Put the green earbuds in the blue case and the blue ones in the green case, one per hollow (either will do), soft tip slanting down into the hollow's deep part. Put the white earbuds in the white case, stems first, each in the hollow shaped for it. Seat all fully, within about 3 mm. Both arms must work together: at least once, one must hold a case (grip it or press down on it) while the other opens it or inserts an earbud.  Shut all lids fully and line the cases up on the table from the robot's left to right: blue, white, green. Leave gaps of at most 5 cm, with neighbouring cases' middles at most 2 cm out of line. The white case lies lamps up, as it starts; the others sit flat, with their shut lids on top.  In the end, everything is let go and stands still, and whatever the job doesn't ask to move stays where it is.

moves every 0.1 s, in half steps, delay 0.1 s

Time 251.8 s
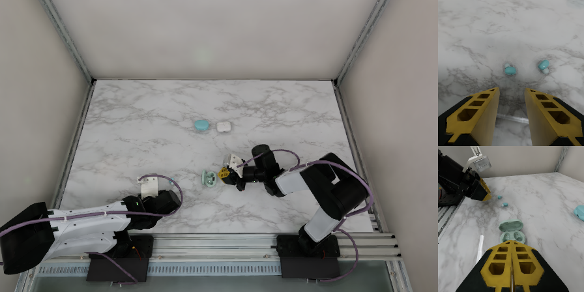C560 R497726349410541515517501599000 L442735335489573567599500516038

L489478516518492503500
L489480516517492505500
L489482516515494504500
L490484512513496504500
L493488510510496503500
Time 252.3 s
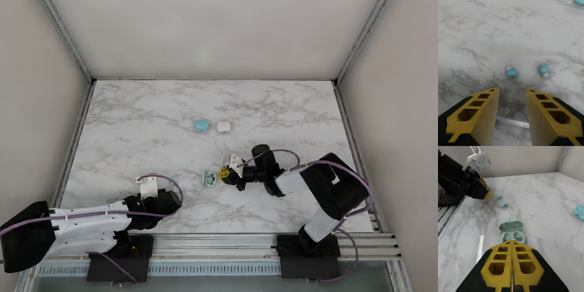C560 R497726349410541515517501599000 L441734336487570570598500519038

L496492507506498502500
L499496504
hold
hold
hold
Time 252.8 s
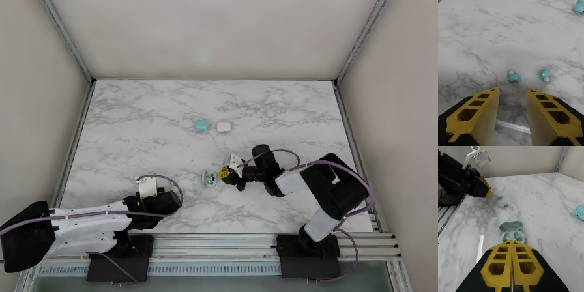C560 R497726349410541515517501599000 L440733337485568572598501520038

L502510509501508498500
L499522516501514498500
L498532520499518498500
L501542519496522501500
L513536518496524499495
L519532520497522495495
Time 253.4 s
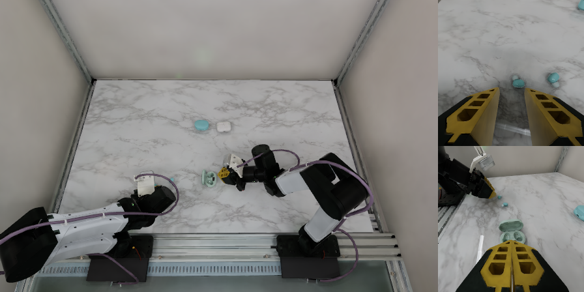C560 R497726349410541515517501599000 L437736341486566573599502517037

L520528518497518495494
L516528515497514495494
L516520509497512495494
L514516502498510493500
L513512500498508493500
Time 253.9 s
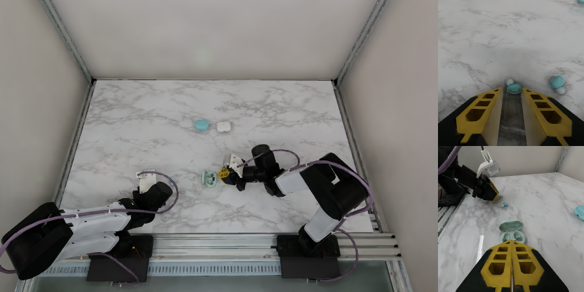C560 R497726349410541515517501599000 L438739344489567574599504512027

L509514496495508494500
L506516493495506496500
L506518493495506496500
L504516493495506496500
L504510495
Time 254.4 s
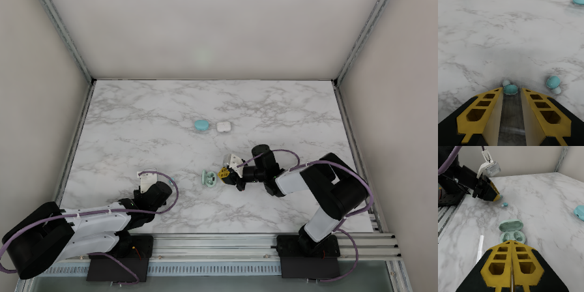C560 R497726349410541515517501599000 L439739345492567574600502510027

L503504497499502498495
L502506494498502499495
L499504496498500501494
L497504495498500501494
L497504495498500501494
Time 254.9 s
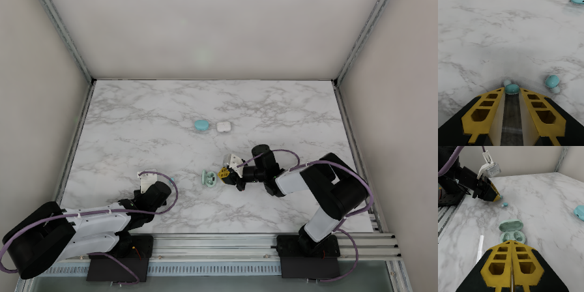C560 R497726349410541515517501599000 L440740345494567574600500509020

L497504495498500501494
L497504495498500501495
L495504496498500501495
L495496494498500501507
L496488493
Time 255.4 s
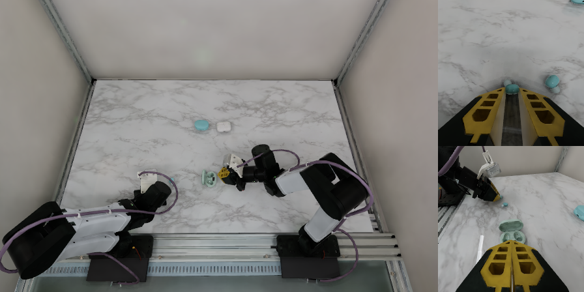C560 R497726349410541515517501599000 L440740345494567574600500508019

L498470493
L498454499
L505454506
L509462511
L507476510
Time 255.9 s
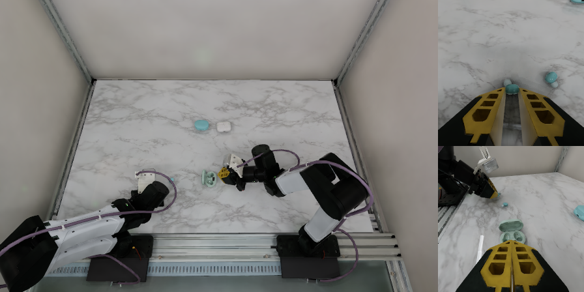C560 R497726349410541515517501599000 L438737342494569572600501507019

L509478511505498497500
L513474514507498496500
L514472517508498494500
L512474516508498494500
L509480513507496496500
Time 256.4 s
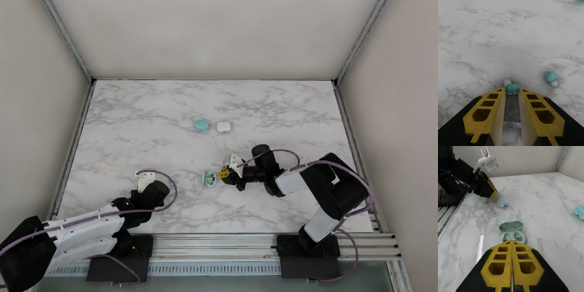C560 R497726349410541515517501599000 L438736342493570571600502507019

L502488507504498499500
L500492506
L497496503
L495498503
L497498503
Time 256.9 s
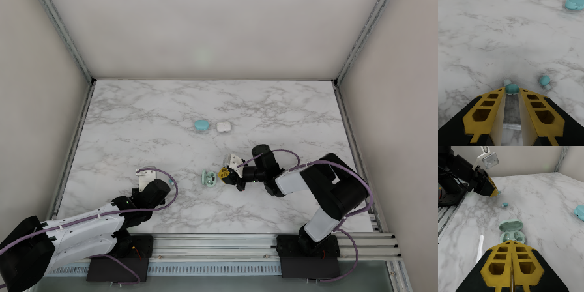C560 R497726349410541515517501599000 L440734343494569573600500508019

hold
hold
hold
R518494516500508500500 L504488501498506508500
R535488531500514500500 L510476503496512513500
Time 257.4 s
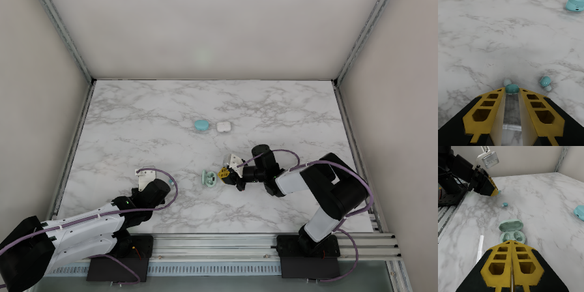C560 R497725349410541515517501599000 L439734344493568573600501508019

R555480547500522500500 L514466502494518521500
R563480549498524499500 L515466498490522528500
R561486543497522497500 L510472493489524532500
R561488541495522496500 L507476490485526537500
R561488541494522498500 L505478489484526539500
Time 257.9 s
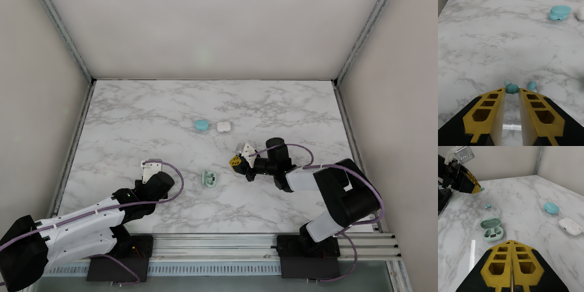C560 R509720359414540531533499594000 L444725346495568573600509499019

R557486541496520499500 L503480488484526539500
R556482545496520499500 L507478490484530541500
R554478549498520499500 L509476490481534542500
R548472549500518500500 L513482491480536546500
R543470546502516501500 L515486492478540546500
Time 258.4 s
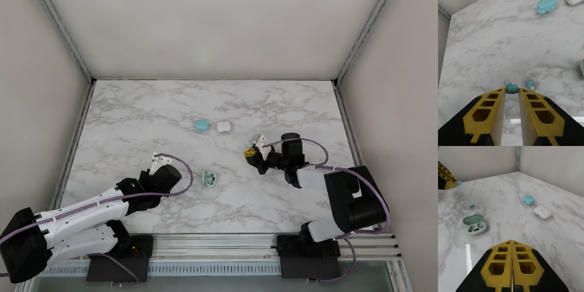C560 R521719367420542543548502588000 L447718347492571570595526484019

R529474536502510501500 L515498490478542548500
R521478529502508501500 L516504488476544545500
R507482519 L520510487475544543500
R500484513 L522514488474546540500
R499484512 L527516487472546540500
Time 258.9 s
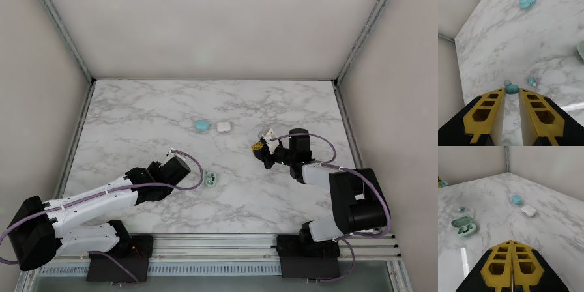C560 R528717373424542550556502583000 L451714348489574566581546463019

R499484512 L527518487472546540500
R499484512 L529518486472548540500
R497484512 L527518485472548538500
R498490508 L525518484472546538500
R499496502 L525518484470546537500
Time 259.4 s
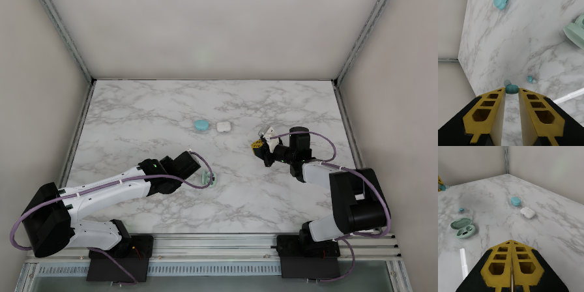C560 R528715374424542550556501583000 L457714350487578561557556440019

L525518484470546539500
L523518484470546539500
L524518482470546539500
L522520481470546539500
L520520481469546541500
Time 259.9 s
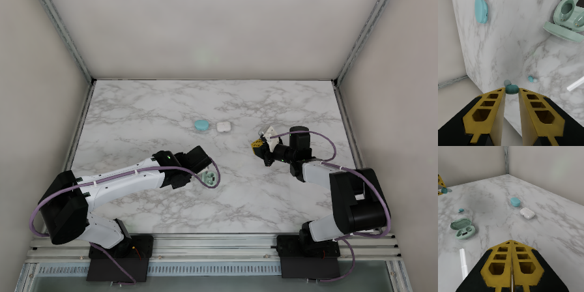C560 R528715374424541550556501583000 L463713351484581556528558424019

L518520480469546541500
L518520480469546541500
L518520480467546541500
L516520480467544542500
L516520480467544542500
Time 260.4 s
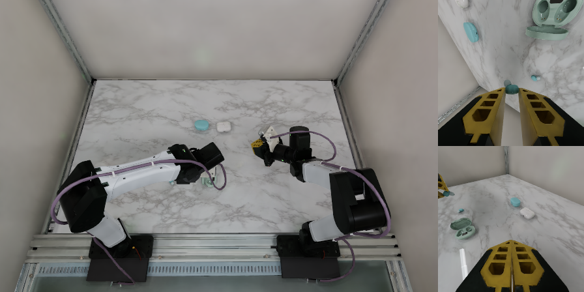C560 R528715374424541550556501583000 L470713353480583552493551414019

L513520477467544542500
L511520476466544544500
L509520476468544545500
L509520478468544547500
L507518477468544547500
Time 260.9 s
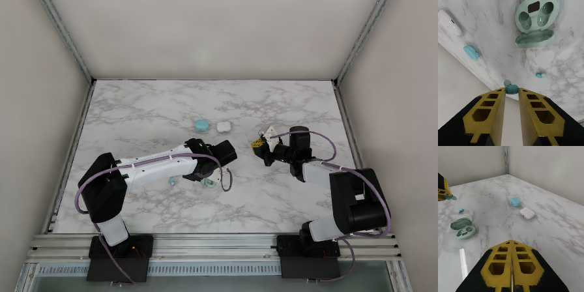C560 R528715374424541550556501583000 L476714354474584548463538415019

L506516481468544547500
L504516480469544549500
L502516480469544549500
L499516481470544552500
L499514481470544552500
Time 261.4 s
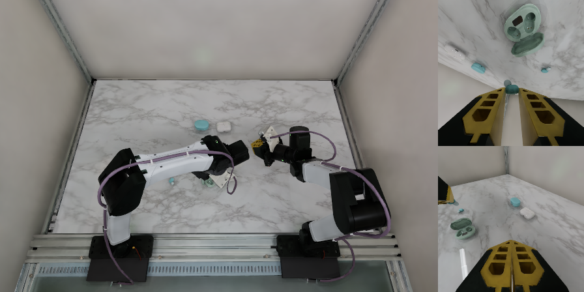C560 R528715374424541550556501583000 L483714355469583546438519424019

L497514482470544552500
L497518482470546554500
L495524482468544553500
L497528482467544555500
L496534484465544555500
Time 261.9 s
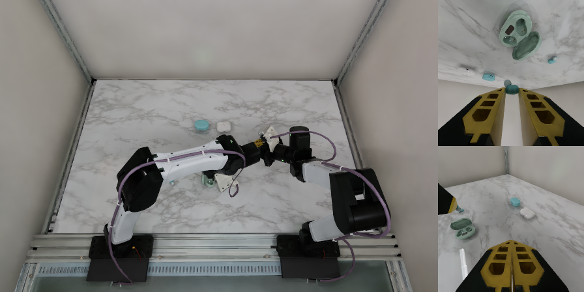C560 R528715374424541550556501583000 L488715356464581546419497441019

L494538484465544555500
L493542481463544554500
L493542481465540550500
L487534480471532544500
L483532478472528540500
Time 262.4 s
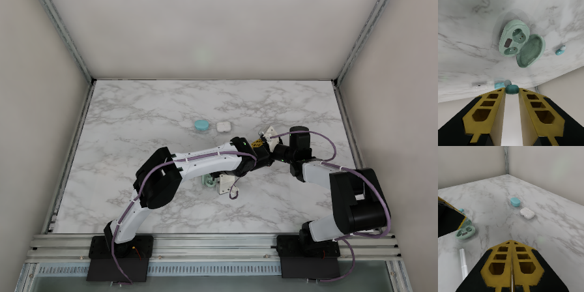C560 R528715374424541550556501583000 L493721357458579545411474463019

L481528480474524538500
L483528480475522536500
L479526479478518533500
L476526476478516533500
L478524477477516535500
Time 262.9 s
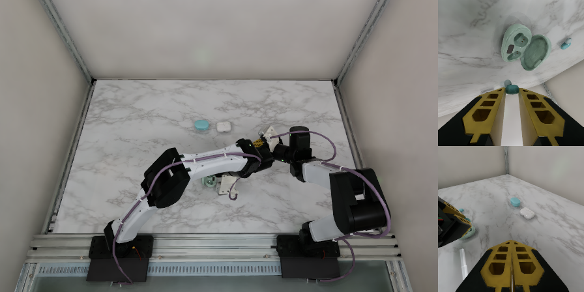C560 R528715374424541550556501583000 L496724358456578545410464476019

L477524479478516533500
L475524478480514532500
L472522475480514532500
L471518477481510528500
L471518477484508527500
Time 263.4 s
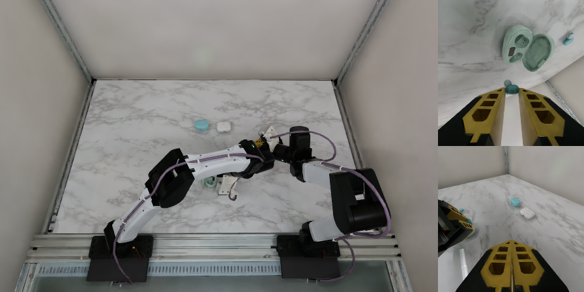C560 R528715374424541550556501583000 L497726358455577545411458483019

L469516477484506525500
L469514477484504525500
L469514477484504525500
L469516477484504525500
L471514477488504521500
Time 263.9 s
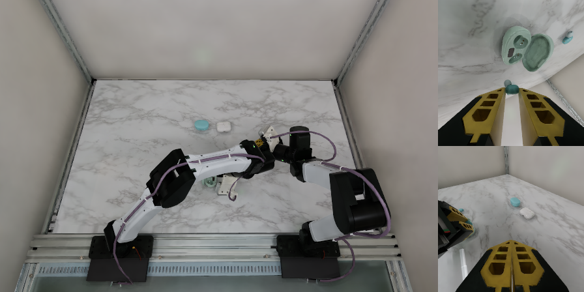C560 R528715374424541550556501583000 L497726358454577544411456484019

L478510481489502516500
L483506487493502510500
L488504490494500507500
L492504493
L493504496
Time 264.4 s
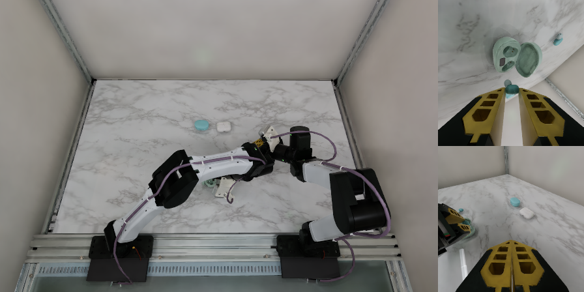C560 R528715374424541550556501583000 L494727356448575542415448489019

L495504496
L497504497
hold
hold
hold
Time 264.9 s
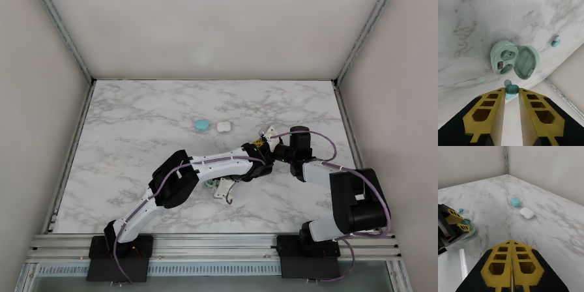C560 R528715374424541550556501583000 L493728355447575541416447489019

hold
hold
L500506500501504498500
L501514496500508500500
L505518497501510498500
L514514502503512490500
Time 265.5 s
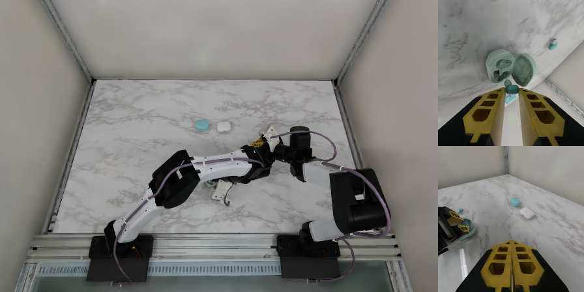C560 R528715374424541550556501583000 L491730354445574539418444491019

L519510506505510489500
L521504508506508487500
L526496510509504484500
L522500511509504484500
L522500511509502484500
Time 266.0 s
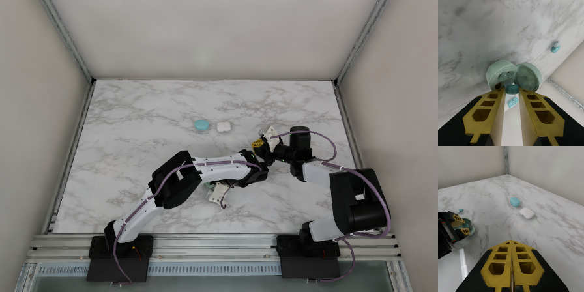C560 R528715374424541550556501583000 L489734353445573540419441496019

L522500511506502485500
L522500511506500485500
L522500511506500485500
L522500509506500485514
L522500509506500485506
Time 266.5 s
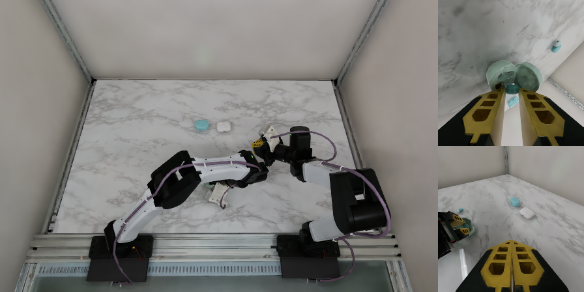C560 R528715374424541550556501583000 L489734353445573541419441497021

L521502508506500485500
L517506505503500488500
L513502504502500492500
L513502504502500492500
L510502503
